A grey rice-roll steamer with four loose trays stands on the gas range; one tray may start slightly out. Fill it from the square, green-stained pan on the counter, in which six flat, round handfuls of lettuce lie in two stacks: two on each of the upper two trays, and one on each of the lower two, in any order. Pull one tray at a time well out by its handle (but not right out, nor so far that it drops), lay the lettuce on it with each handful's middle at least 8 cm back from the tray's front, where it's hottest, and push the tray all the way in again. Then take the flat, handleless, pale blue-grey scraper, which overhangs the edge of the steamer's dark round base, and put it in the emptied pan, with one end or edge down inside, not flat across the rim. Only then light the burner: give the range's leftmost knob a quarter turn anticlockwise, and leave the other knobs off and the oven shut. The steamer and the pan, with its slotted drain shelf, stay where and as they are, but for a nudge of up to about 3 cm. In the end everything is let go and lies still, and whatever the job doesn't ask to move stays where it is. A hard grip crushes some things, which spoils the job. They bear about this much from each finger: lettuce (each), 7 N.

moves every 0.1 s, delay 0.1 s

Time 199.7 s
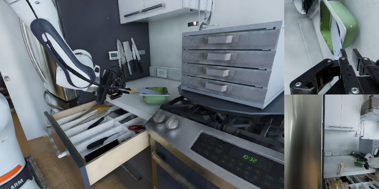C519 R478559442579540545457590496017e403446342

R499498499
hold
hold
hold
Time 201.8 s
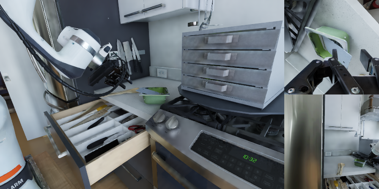C519 R481549427557575532418550529044e395445322

R520502460506514521500
R519502460505514520500
R513501470503510514500
R514500470502510512500
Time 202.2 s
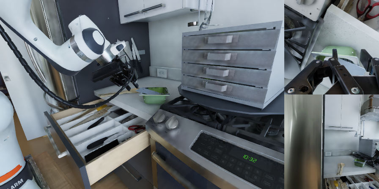C519 R487550415545585529415530544044e397445314

R516501467502511512500
R517501468502511511500
R521501465502512511500
R524501463502512511500
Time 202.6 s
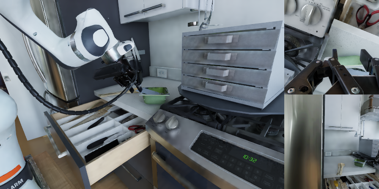C519 R490551406538589526418520553044e398446309

R526501462502513511500
R530508466502513510500
R533514470502513509500
R536521474501513509500
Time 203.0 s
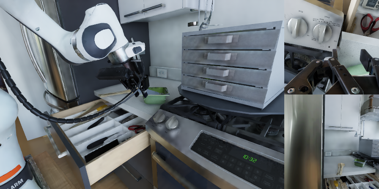C519 R496554394530592525424507565044e400447305

R531518482500510506500
R532525491499508503500
R532529498500507501500
R533533501501507500500
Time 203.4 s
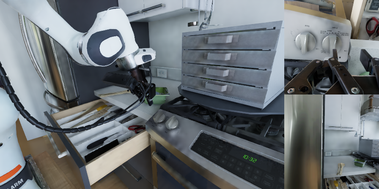C519 R500560390525594525430499571044e405447309

R533532500500506499500
R531523499499505498500
R529518500498503497500
R527513502498502496500
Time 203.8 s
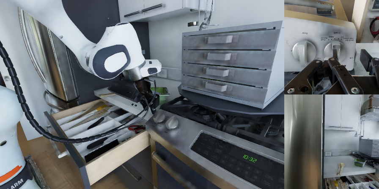C519 R503569390523594526433496574044e411446316

R525512502498502496500
R524510501497502496500
R524509500497501496500
R524507500498501496500
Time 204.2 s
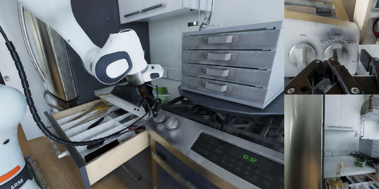C519 R504573391523594526434495575044e413446321

R500500500500500500500
R500500500500500500500
R498496499
R499496498
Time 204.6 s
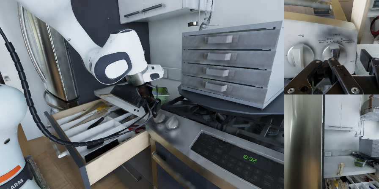C519 R503572392521594528433493574044e413446320

R501496497e496500497
R505495495
R508495494
R508495494
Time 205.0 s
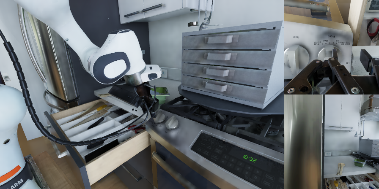C519 R502573393521594528433493574044e413446319

R508495494
R507496495
R506497497
R504498499
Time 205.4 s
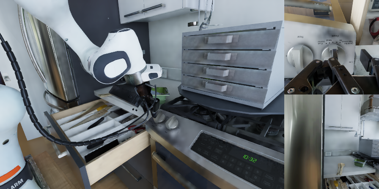C519 R503572391522594527434494575044e412446319

R503498501
R502499501
hold
hold
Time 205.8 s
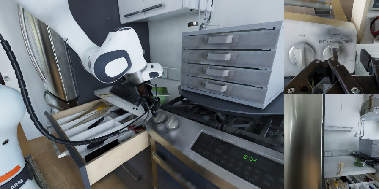C519 R503571391522594527434494575044e412446319

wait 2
R501496498497501497500
R501490496495502494500
R510490493496502495500
R516492492498501497500
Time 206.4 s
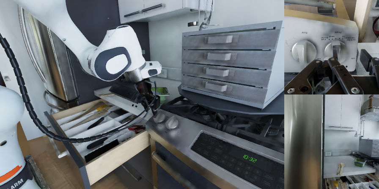C519 R504569391525594524434499576044e411446319

R516495492
R514499495
R511504497
R509511501
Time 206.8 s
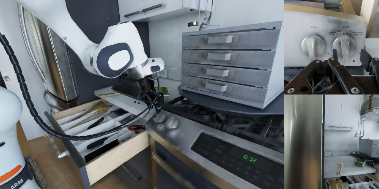C519 R508567389528593522436501577044e410446319

R507515504
R507515506
R508514506
R509513506
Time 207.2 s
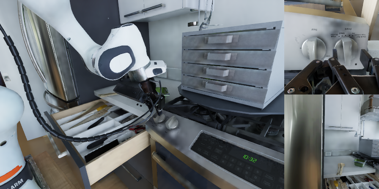C519 R509570389526594522436500577044e412446321

R509512505
R509512505
R509511504
R508508503
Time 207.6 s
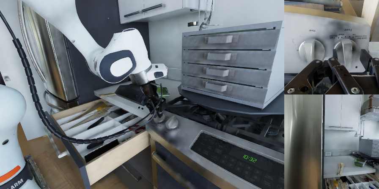C519 R509573390525594522436499576044e414446325

R508505502
R507503501
R507502501
R506502501
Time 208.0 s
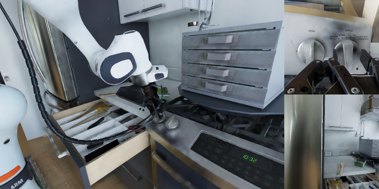C519 R510574390525594522435500576044e415446328

R506502501
R504502501
R503502501
hold
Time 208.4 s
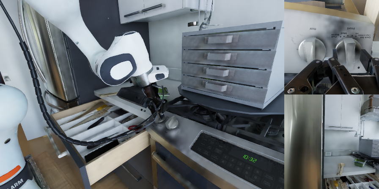C519 R511574390527594522435501576044e415446329

hold
hold
hold
hold
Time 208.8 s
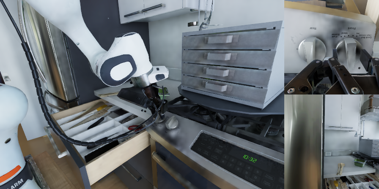C519 R512575390527594522435501576044e416446330

R499500500500500500460
R498500501500499500460
R498501501500499500460
R498502501500500500468
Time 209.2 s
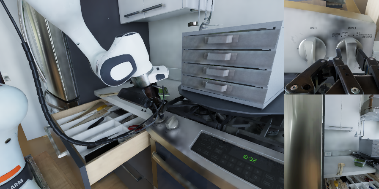C519 R512575390527594522435501576023e416446330

R498502501500500500477
R500502498500500500485
R500502498497491498485
R500502498495482496485
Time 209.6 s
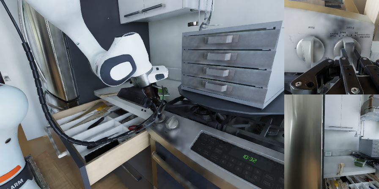C519 R511575391527594523433502574015e416446329

R500502498490465491490
R500502498486453488490
R500502498483442485490
R500502498481436483490
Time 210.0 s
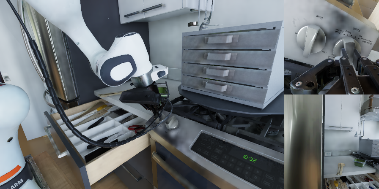C519 R511575391527593523409516539014e417446328

R500502498481433482490
R500502498480432482490
R500501498482436483490
R500501498483441484490
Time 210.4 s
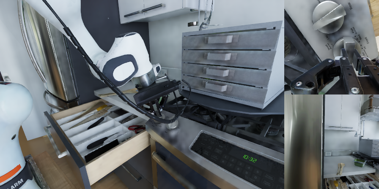C519 R512574392527593524408532477014e418447325

R500501498488460489490
R500501498493477494490
R500501498496489497490
R500501498498495499490
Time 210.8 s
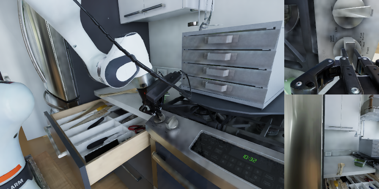C519 R512574392527593524429537440014e420447322

R500501498498497499490
R500501498
R500501498
R500501498
